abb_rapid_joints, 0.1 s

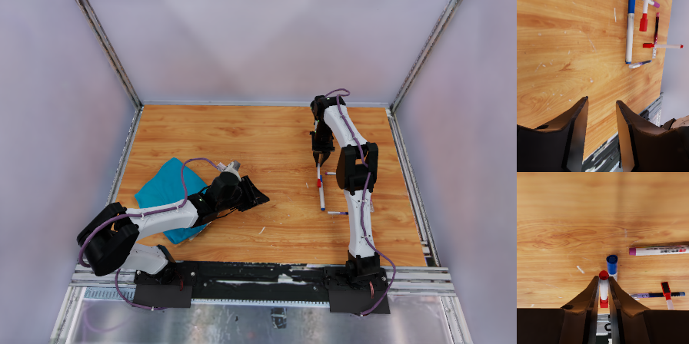R joints 11 140 130 -85 0 14, 406 -213 57, -11 0 -99, -5 -100 1, 9. L joints -48 78 34 12 3 -65, 227 -3 105, 53 -65 -54, 1 -63 78, 30. Camera -178 -12 970, 51 3 -86, 3 -100 -1
T_ROB_R: MoveAbsJ [11.3,140.2,129.6,-85.1,-0.3,14.4], vmax, fine, tool0;
T_ROB_R: g_MoveTo 8.5;
T_ROB_L: MoveAbsJ [-47.6,77.7,33.9,12.2,2.5,-64.8], vmax, fine, tool0;
T_ROB_L: g_MoveTo 29.6;

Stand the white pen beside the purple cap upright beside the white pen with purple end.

T_ROB_R: MoveAbsJ [13.6,128.0,119.1,-75.9,11.2,16.4], vmax, fine, tool0;
T_ROB_R: g_MoveTo 0.0;
T_ROB_L: g_MoveTo 30.4;
